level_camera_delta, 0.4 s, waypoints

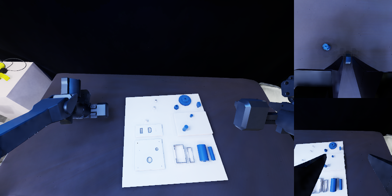R 277 279 160, 1 67 74, 100 1 -2, 86. L -262 523 266, -3 91 41, 100 0 6, 18. Camera 548, -1 84 55, 100 1 0

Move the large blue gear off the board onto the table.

R500500500 L520464488506512504534
